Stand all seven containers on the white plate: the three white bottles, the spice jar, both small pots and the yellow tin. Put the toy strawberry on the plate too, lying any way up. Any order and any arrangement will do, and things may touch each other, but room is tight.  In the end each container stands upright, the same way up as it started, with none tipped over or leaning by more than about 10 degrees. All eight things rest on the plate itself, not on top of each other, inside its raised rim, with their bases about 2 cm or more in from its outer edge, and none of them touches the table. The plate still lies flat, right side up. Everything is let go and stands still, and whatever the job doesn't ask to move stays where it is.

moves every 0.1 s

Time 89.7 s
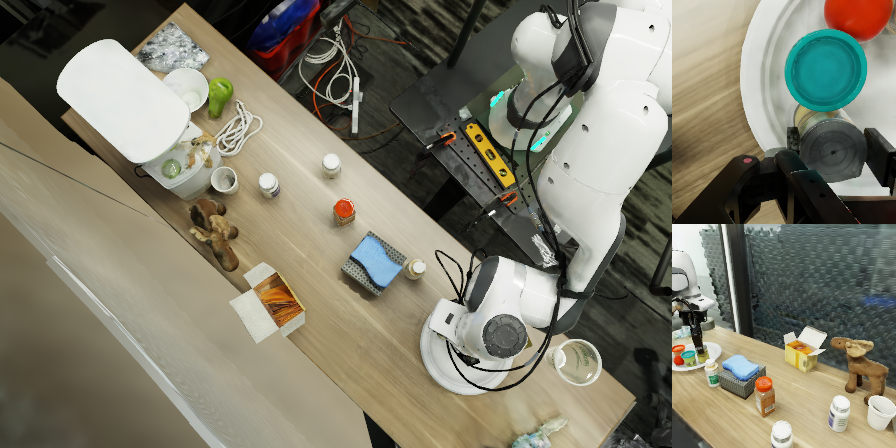C580 R568780237500600499530499405042e603647328

R499501497
R498499497
R498499498
R498499499
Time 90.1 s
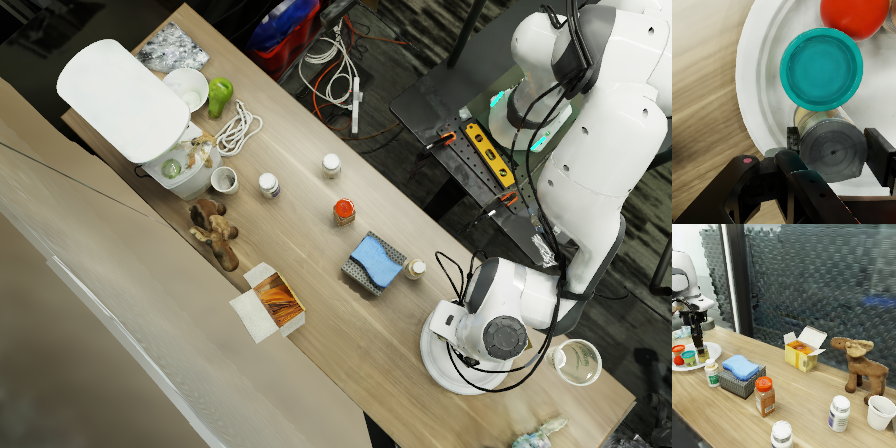C580 R568780236500600499530499405042e603647327

hold
hold
hold
R501500501501500500524
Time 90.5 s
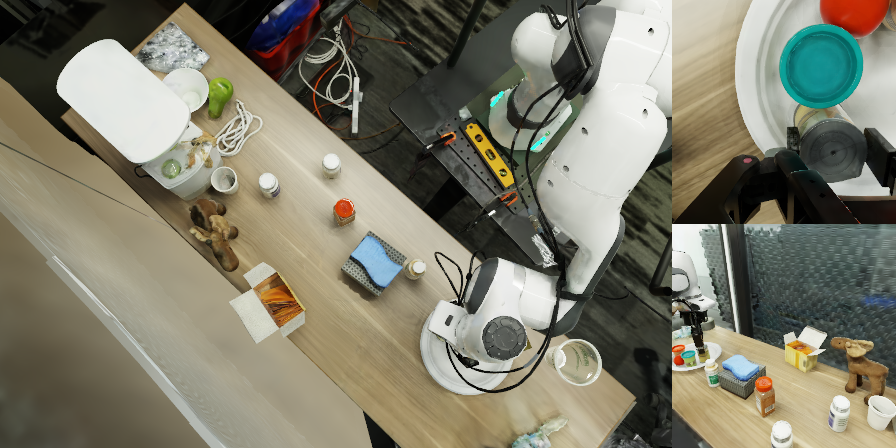C580 R567780236500600499530499405042e603647327

R501500501501500500524
R501500501501500500524
R500499501501500500518
R500499501501500500510
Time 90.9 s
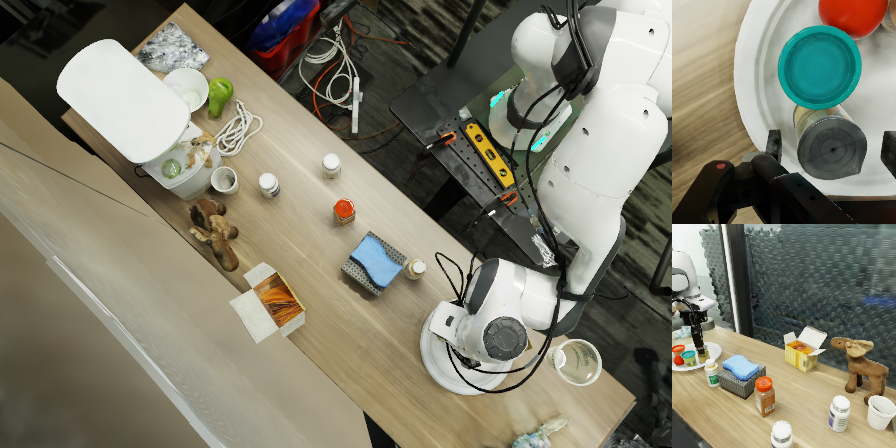C580 R567780236500600499530499405066e603647327

hold
hold
hold
hold
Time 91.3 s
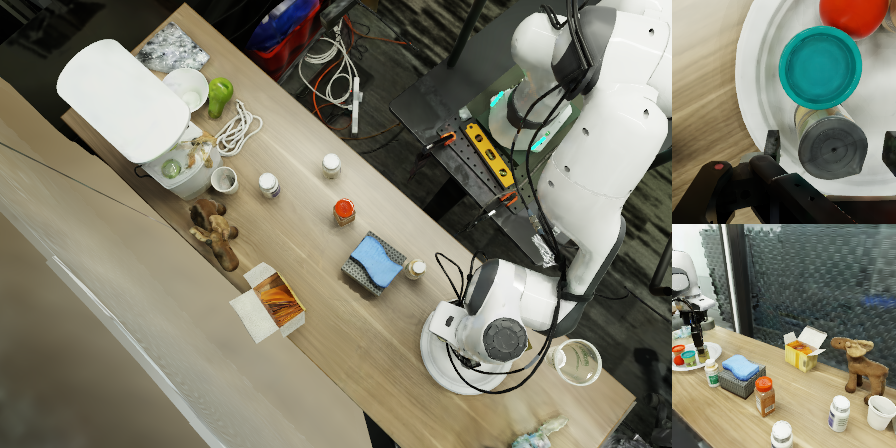C580 R567780236500600500530500405066e603647327

hold
hold
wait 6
R500487501
R499474501
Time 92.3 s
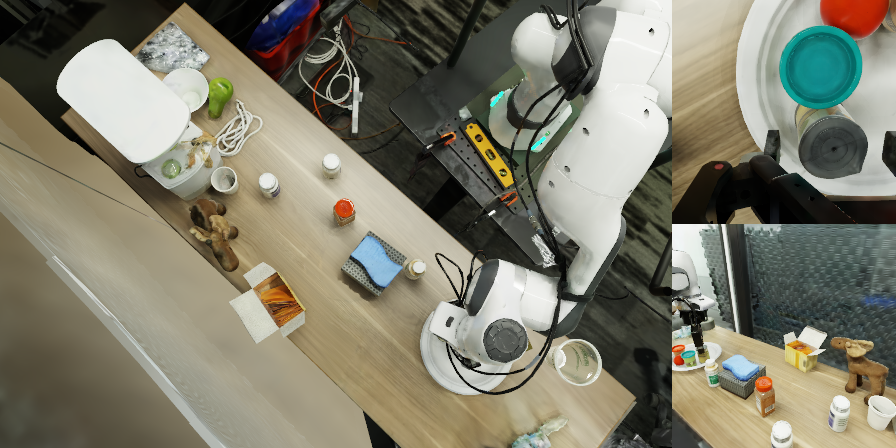C580 R567779236500600500530500405066e603647328

R485461513
R471452526500501500500
R463459536
R461469540
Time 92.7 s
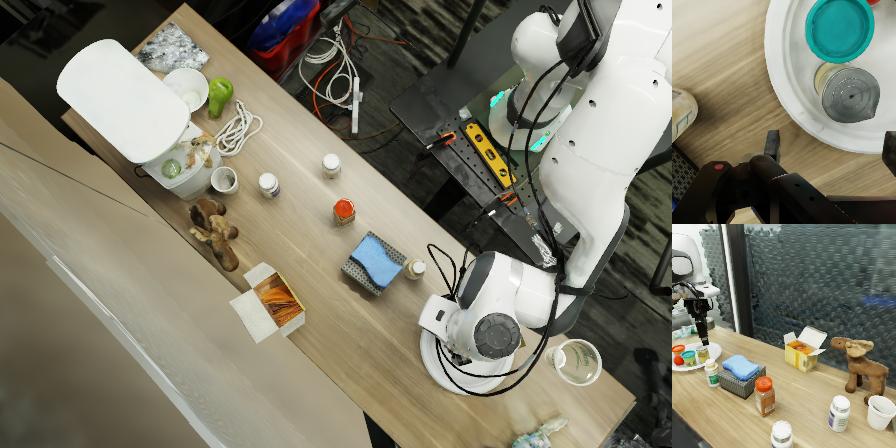C580 R559768241499600501528501404066e603644333

R464481541
R476490534499499499500
R479494533
R478493532
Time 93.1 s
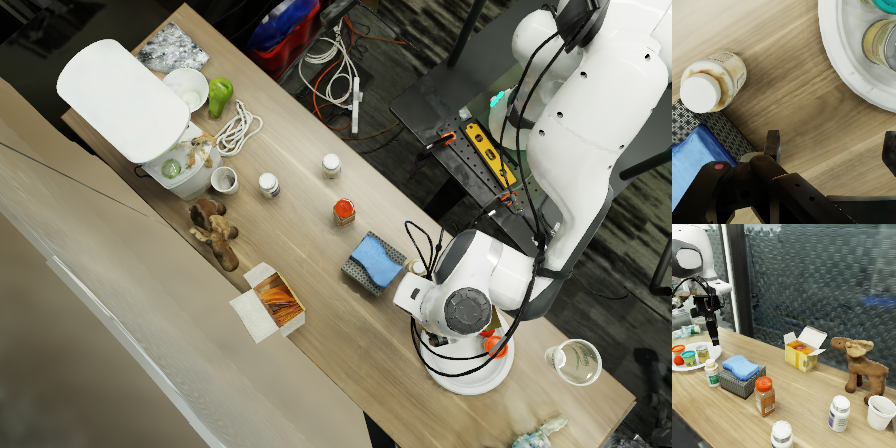C580 R548765250499600502526502404066e602641338

R474492535498498499500
R478492530498498498500
R477491531498498498500
R477491531498498498500
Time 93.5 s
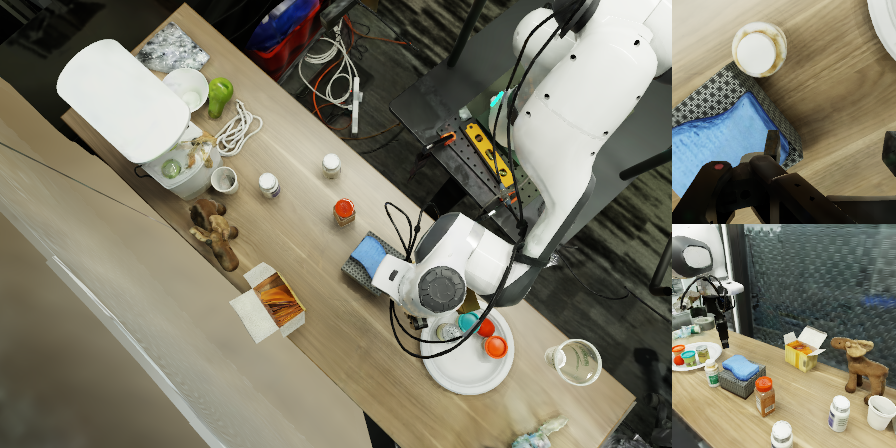C580 R538764258499600502526502403066e600641341

R474491533498498498500
R481492528498499498500
R480492529498499498500
R479491529497499498500
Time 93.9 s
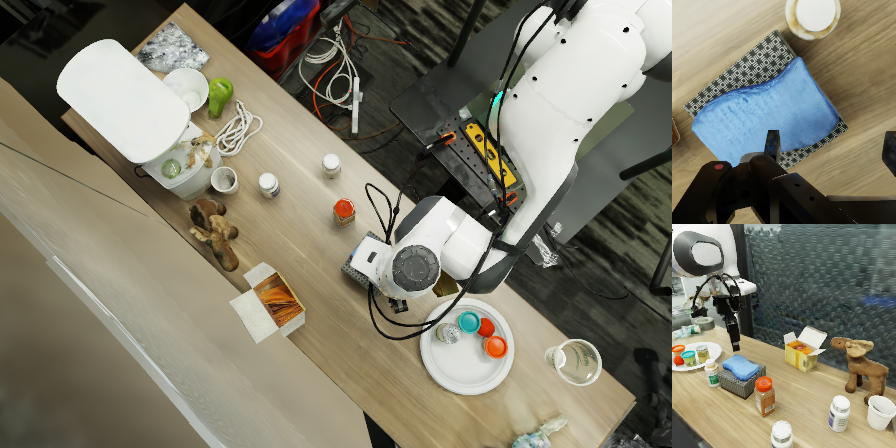C580 R528763266498600503525503403066e599640343

R475491532497498498500
R481492527497498498500
R480491527497499498500
R479491527497499498500
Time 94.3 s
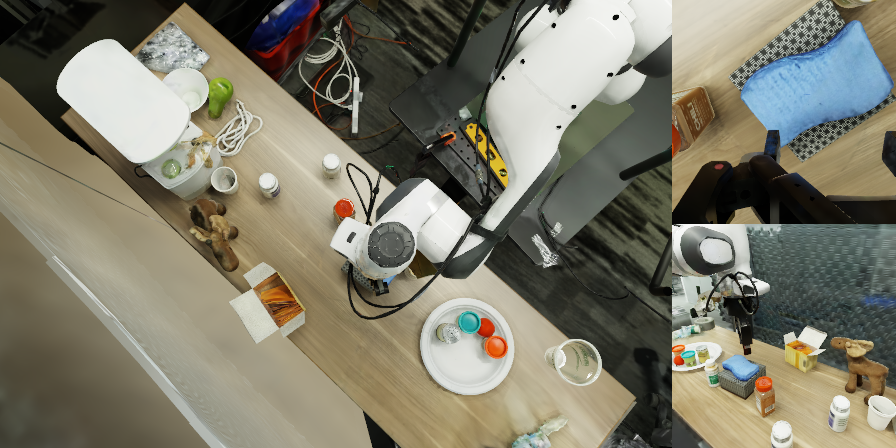C580 R519761274498600503525503403066e597640345

R475491528497499498500
R480491523497499497500
R477491523497499497500
R475491522497498497500
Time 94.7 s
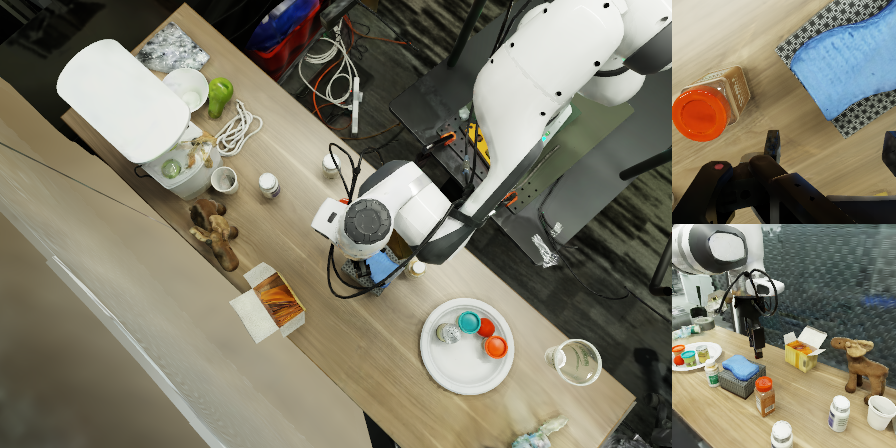C580 R511760283498600503524504403066e595640347

R471491524496498498500
R476494519496499498500
R475495520497499498500
R473496520497499498500
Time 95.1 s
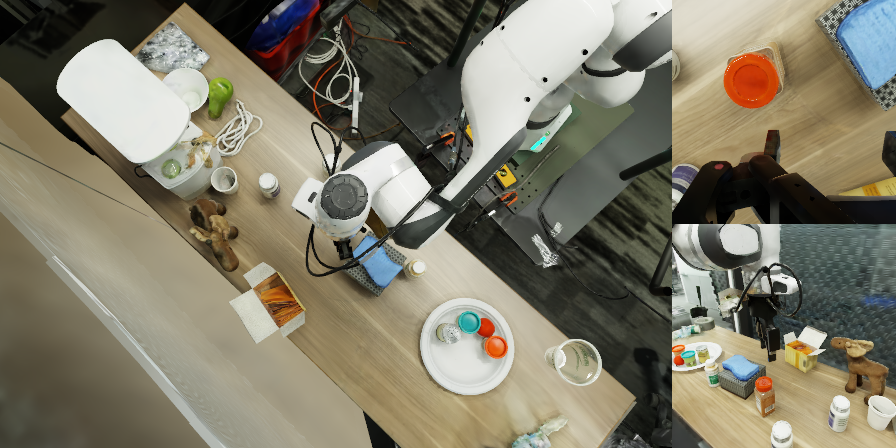C580 R502757291498600503523503403066e594640349

R468496522497499498500
R473498517497499497500
R471498518497499497500
R469498519497499498500
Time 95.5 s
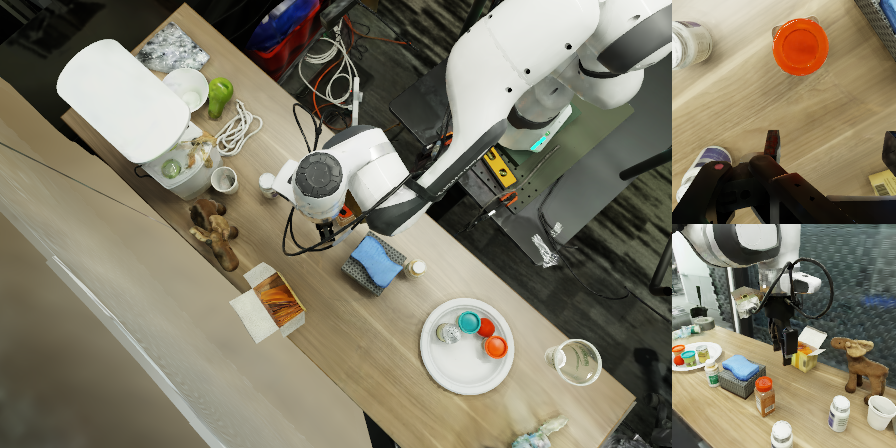C580 R493755299498600503522503403066e591641349

R465497521497499498500
R472498517497498498500
R470499518496498498500
R469499518496499498500
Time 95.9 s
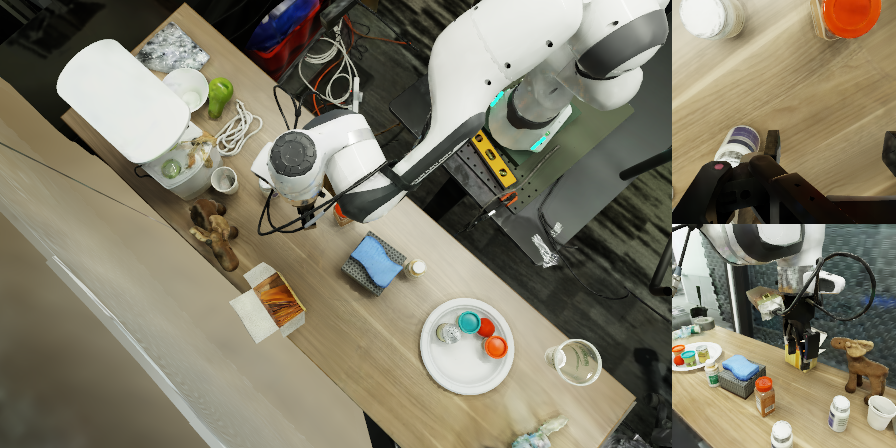C580 R485754306499600503522503403066e587642349

R465499521496499498500
R470499517497499498500
R468502517497499498500
R467506518497499499500
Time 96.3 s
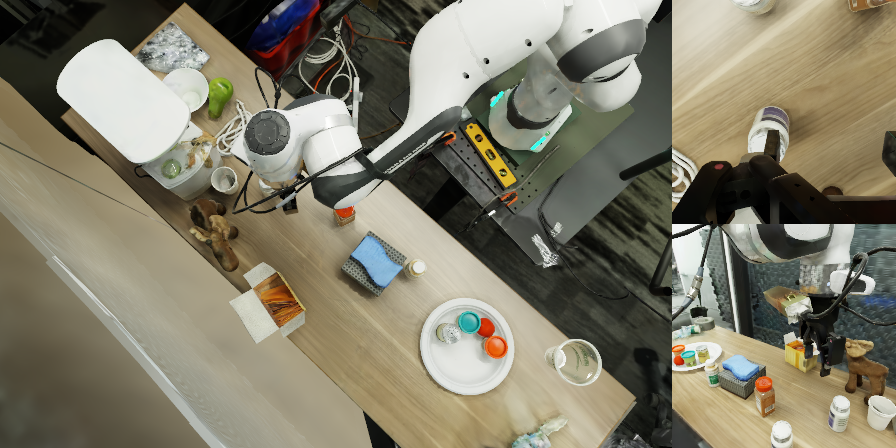C580 R475753314499600503521504402066e582645349

R466508518496498499500
R469508517496498499500
R474512513496498498500
R479514508496499499500
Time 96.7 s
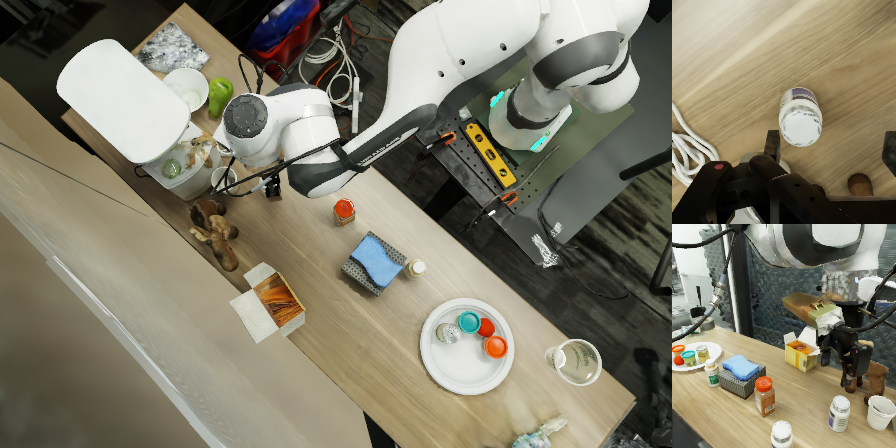C580 R467755321499600503521503402066e577648348

R483515504496499499500
R486514502496498499500
R488512501496498499500
R489510500496498500500
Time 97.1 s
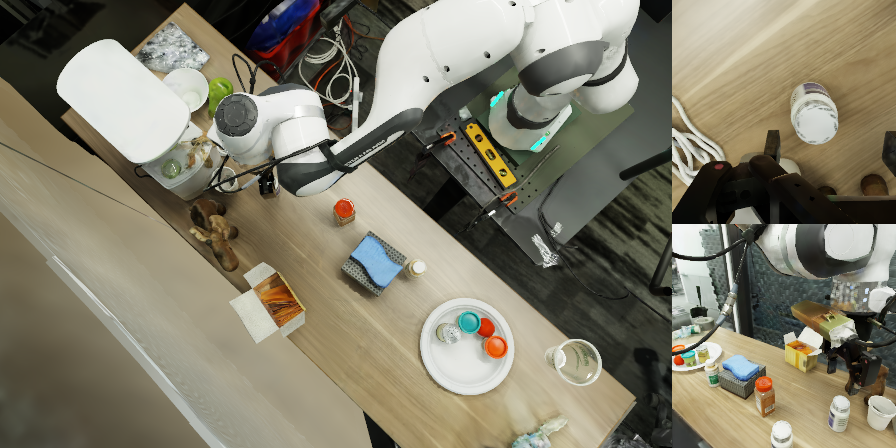C580 R464759323500600504520504402066e574651347

R491509499496498500500
R492510498496499500500
R492511498495499500500
R493511498495499500500
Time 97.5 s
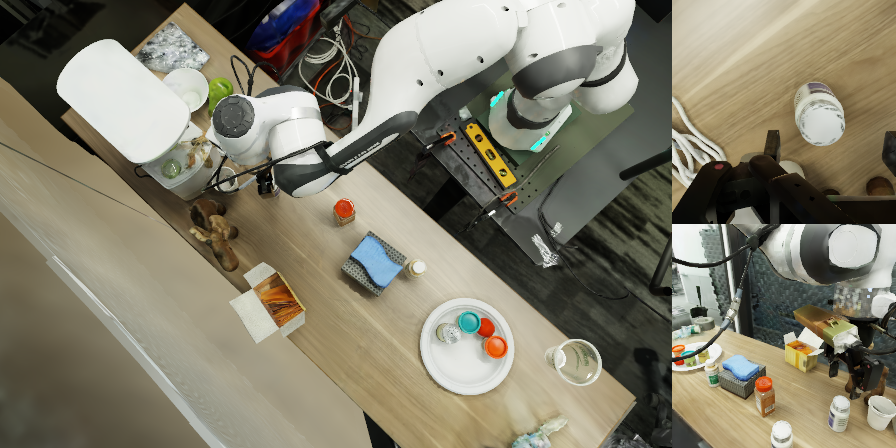C580 R464761324501600504520504402066e572652346

R493508497495498501500
R493505497495498501500
R493503496495498502500
R493502495495499502500
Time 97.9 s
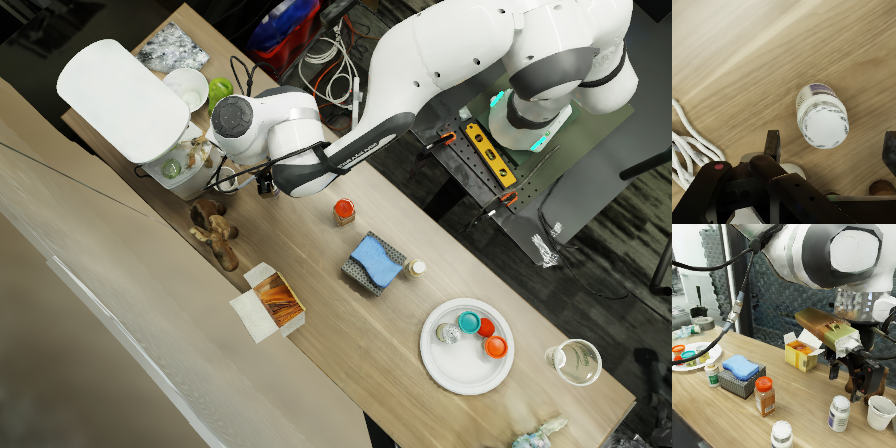C580 R463762324501600504521503402066e572653346

R494503495495499502500
R495503497496499501500
R497503498
R499502498
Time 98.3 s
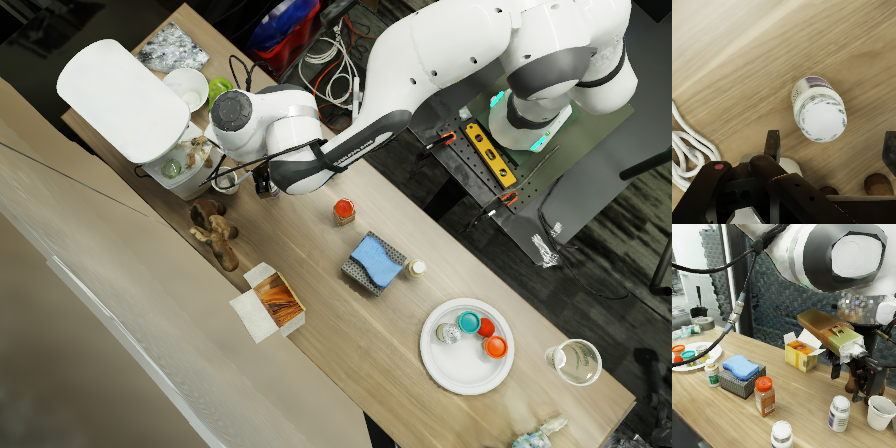C580 R462763324500600500521500402066e571653347

R499501498
hold
hold
hold
